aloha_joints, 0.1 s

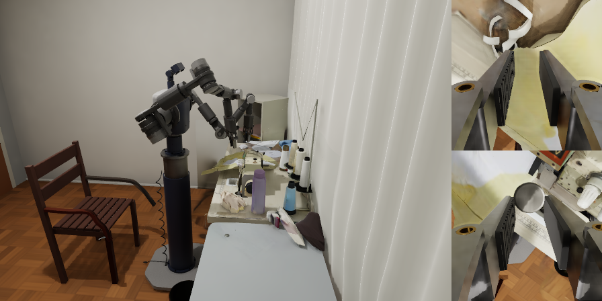R joints 31 86 -19 -89 118 62 41, 388 -44 252, 12 22 -97, 60 -79 -11, 24. L joints -130 -104 90 -104 21 145 -33, 459 425 138, -3 3 -100, 66 -75 -5, 21. Camera 531 -1772 849, -10 93 -34, 99 11 0
[-2.273, -1.809, 1.578, -1.816, 0.367, 2.538, -0.581, 0.28, 0.537, 1.501, -0.332, -1.554, 2.065, 1.084, 0.712, 0.32]

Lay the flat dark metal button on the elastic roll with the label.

[-2.273, -1.809, 1.578, -1.816, 0.367, 2.538, -0.581, 0.30, 0.532, 1.613, -0.247, -1.515, 2.045, 1.063, 0.866, 0.25]
